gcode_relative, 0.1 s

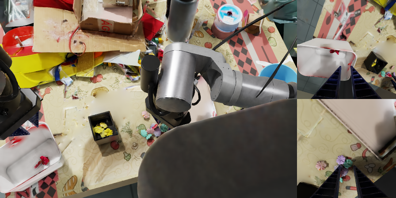R 314 -58 26, 1 0 -100, -80 -61 -1, 32. L 356 253 156, 0 0 -100, 50 -86 0, 23. Camera 101 46 836, 34 -10 -93, -27 -96 0

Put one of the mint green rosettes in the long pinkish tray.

T1 G91 G1 X0.8 Y-2.0 Z-2.7 A-0.3 B-0.1 C0.0 S30.6
T2 G91 G1 X0.0 Y0.0 Z0.0 A0.0 B0.0 C0.0 S22.3
